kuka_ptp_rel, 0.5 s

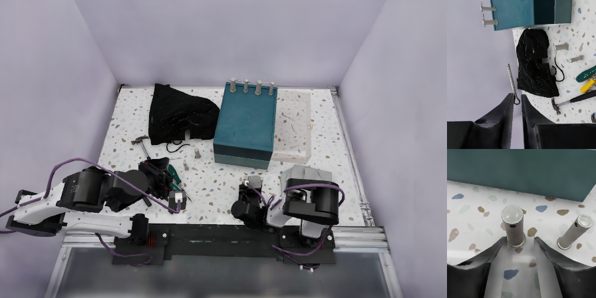R joints 77 98 15 44 68 37, 201 -93 27, 97 7 -23, 8 -100 1, 34. L joints -86 43 72 -66 -38 52, 139 163 337, 66 -58 -48, -50 14 -85, 7. Camera -184 -15 979, 50 2 -87, 2 -100 -1

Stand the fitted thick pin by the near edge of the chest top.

R: PTP_REL {A1 -2.13, A2 2.08, A3 0.17, A4 4.21, A5 -1.85, A6 -2.68}
R: GRIP(34.4)
L: PTP_REL {A1 -0.27, A2 -0.16, A3 -0.55, A4 0.83, A5 -0.63, A6 -0.05}
L: GRIP(0.0)
